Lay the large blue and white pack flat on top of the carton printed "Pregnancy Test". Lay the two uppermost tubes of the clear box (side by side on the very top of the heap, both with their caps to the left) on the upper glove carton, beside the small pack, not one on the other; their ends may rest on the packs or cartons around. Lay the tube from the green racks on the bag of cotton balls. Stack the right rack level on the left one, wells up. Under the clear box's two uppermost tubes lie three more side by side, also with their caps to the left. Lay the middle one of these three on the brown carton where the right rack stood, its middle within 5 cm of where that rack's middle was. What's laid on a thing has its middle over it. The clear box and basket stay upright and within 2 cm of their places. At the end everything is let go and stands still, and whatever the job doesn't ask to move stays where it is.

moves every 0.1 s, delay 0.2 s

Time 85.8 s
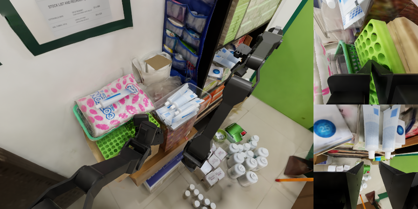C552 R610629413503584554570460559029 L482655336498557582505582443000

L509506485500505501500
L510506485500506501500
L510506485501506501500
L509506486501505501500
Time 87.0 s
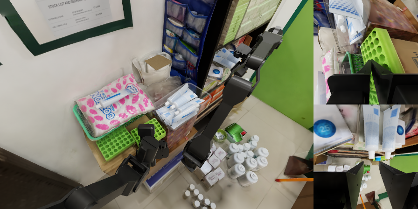C552 R610629413503584554570460559029 L491650325513549587504587451000

L510497493504502495540
L512496492505502494540
L512495492505502494526
L511497493504502494508
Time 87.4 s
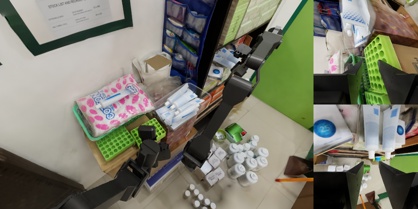C552 R610629413503584554570460559029 L494647323517543589509589455039

L506503496503501496505
L501509499502500497500
L499511500501500497500
L500510499501500498500
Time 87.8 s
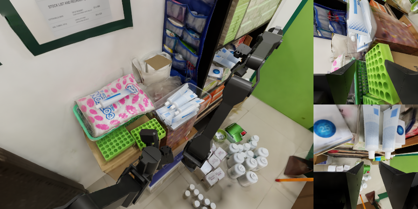C552 R610629413503584554570460559029 L497647321522537590514590460057

L500508500502500498500
L500507500
L499507500501499498500
L500506500
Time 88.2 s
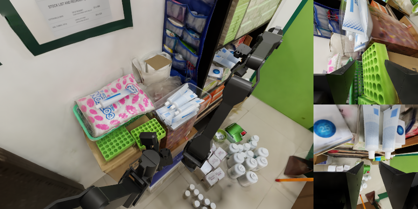C552 R610629413503584554570460559029 L497650321523534591517591462057

L499506500501500498500
L500506500
L500505500
L500504500501500499500
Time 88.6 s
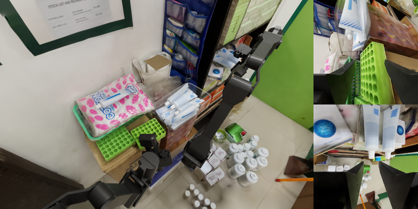C552 R610629413503584554570460559029 L497653321523532592519591463057

L500504500
L500505500501500499500
L500505500
L499504500501499499500
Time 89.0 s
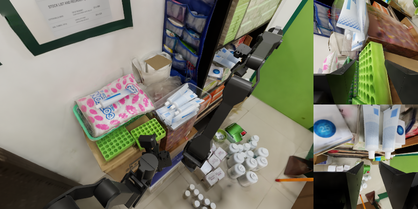C552 R610629413503584554570460559029 L497655321524531592520591464057

L500506500
L499505500501500498500
L499505500
L500503500
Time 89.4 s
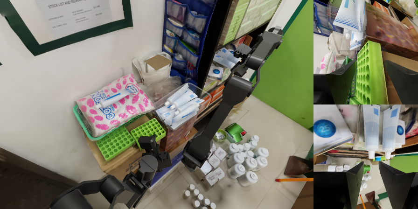C552 R610629413503584554570460559029 L497656321523530593522591465057

hold
hold
hold
hold
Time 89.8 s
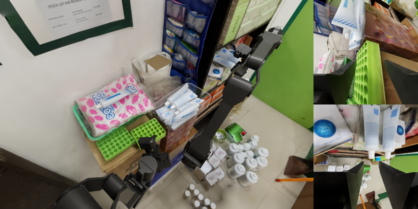C552 R610629413503584554570460559029 L497657321524529593523591466057

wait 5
L496504503
L493506507500500501500
L491508509
L493507510499500501500
L494505507
L499496503500500500460
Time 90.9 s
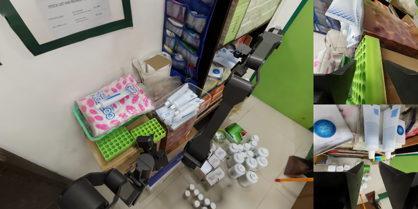C552 R610629413503584554570460559029 L494660324524530593522591465056

L500489500500500500460
L501484500500501500460
L500488499500501500463
L501487498502500501464
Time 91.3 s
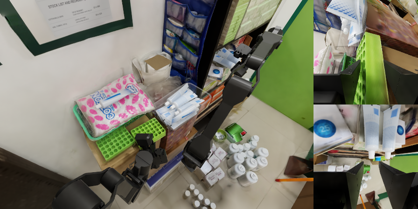C552 R610629413503584554570460559029 L493657325523531592522591464037

L502486497503500502465
L502484496503500503465
L502485495503500503490
L502485496503500502490
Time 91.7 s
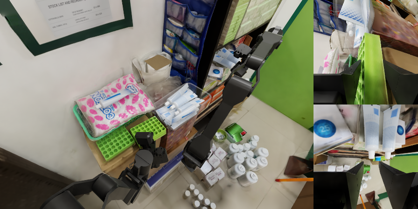C552 R610629413503584554570460559029 L494653324523529593520592466036

L503485496503500502490
L502485496503500503490
L501489497503500502490
L500494499
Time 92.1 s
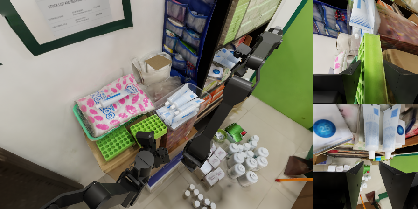C552 R610629413503584554570460559029 L494647323522526594517594470036

hold
hold
hold
hold
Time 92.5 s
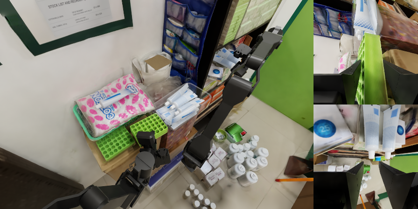C552 R610629413503584554570460559029 L495645322522524594515595472036

L494499497499499500490
L490499494
L487500492498499499490
L487500492498499498490
L487499493499498498490
L488500492499498498490
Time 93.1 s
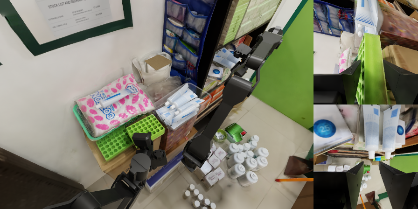C552 R610629413503584554570460559029 L491645320521526594516594471036

L487499492
L488499494499499499490
L488500495
L488500495499499499490
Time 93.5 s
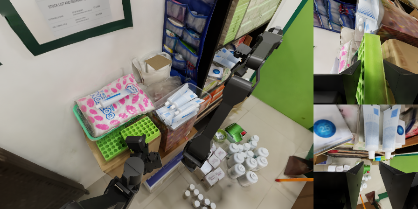C552 R610629413503584554570460559029 L485644317519527595519593470036

L487499494
L486499495499499499490
L486499495
L486500495
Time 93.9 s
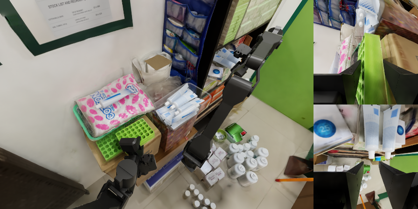C552 R610629413503584554570460559029 L480644315518527595521593469036

L487500494499499500490
L487500494
L492499496
L491500497500500499490
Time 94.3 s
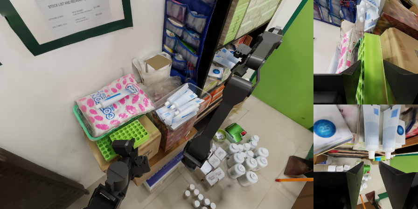C552 R610629413503584554570460559029 L475644313517529594522592468036

L489499496
L486500495499499499490
L487499494
L487500494
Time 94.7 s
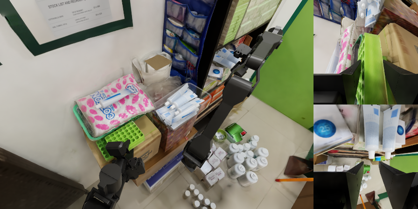C552 R610629413503584554570460559029 L470644311517529594523592468036

L486500495499499499490
L486500495
L487500494
L492500496
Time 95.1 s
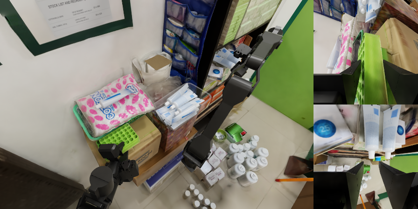C552 R610629413503584554570460559029 L465644309516530594525591467036

L495505500
L495509503
L496507502
L499508501500500500520
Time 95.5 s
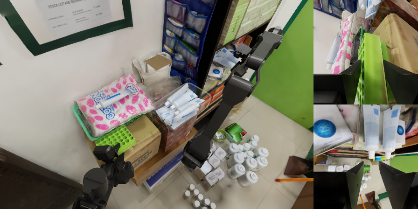C552 R610629413503584554570460559029 L461645308515530594525591467036

L501510500499500500520
L501509499499500500520
L504501496499500499500
L507495493498500498500
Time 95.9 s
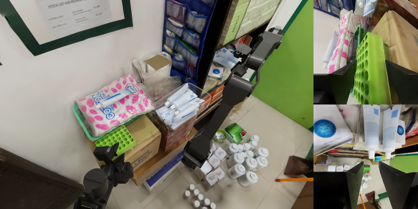C552 R610629413503584554570460559029 L461648308515530594525591467056

L509493491497500497500
L509492491497500497500
L509492491497500498500
L509492491497500498500
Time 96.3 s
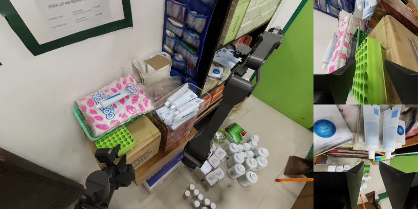C552 R610629413503584554570460559029 L463646305516532593528589464057

L507494493497500498500
L504497496
hold
hold
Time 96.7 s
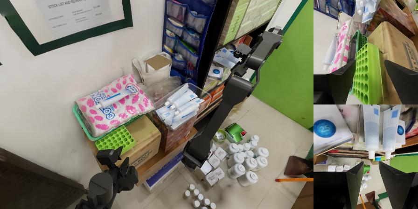C552 R610629413503584554570460559029 L466644302517536592530587461057

hold
hold
L493486506504497498500
L473450518516488494500
L446406524530478490500
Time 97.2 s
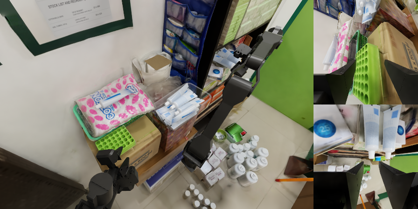C552 R610629413503584554570460559029 L466643302517535592530587462057

L425375511540472489500
L418367486543471492500
L429386466538475496500
L456425467525483499500
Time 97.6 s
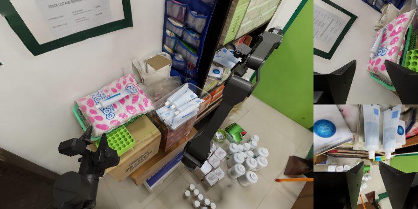C552 R610629413503584554570460559029 L444605308489493599546588511057

L483470484510493500500
L497493496503499500500
hold
hold
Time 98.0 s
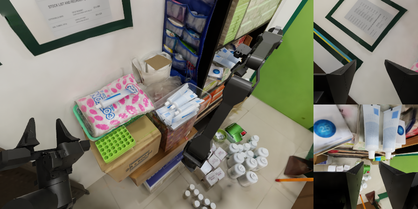C552 R610629413503584554570460559029 L428579300469465588542578546057

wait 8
R498499499500500501500
R494498495500503504500
R488497490499507507500
R482495485497511511500
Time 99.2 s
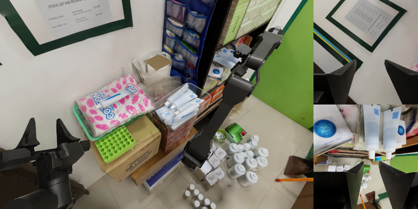C552 R609629413502584554571461559029 L428579300469465588542578546057

R477495480496514514500
R472495475495516516500
R469496471495519518500
R465496468494520520500
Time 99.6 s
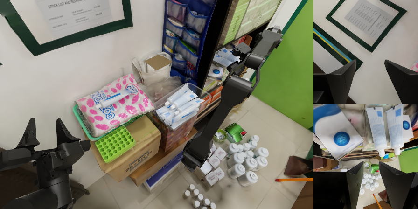C552 R602626406498587550584475547029 L428579300470465588542578546057

R463496465493522520500
R461497463491523520500
R460500462490523520500
R461501462490523519500
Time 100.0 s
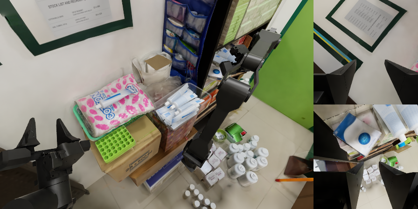C552 R588624393489589544598502521029 L428579300470465588542578546057

R464502462490522517500
R467504464490521516500
R469505467491520514500
R472505471492517512500
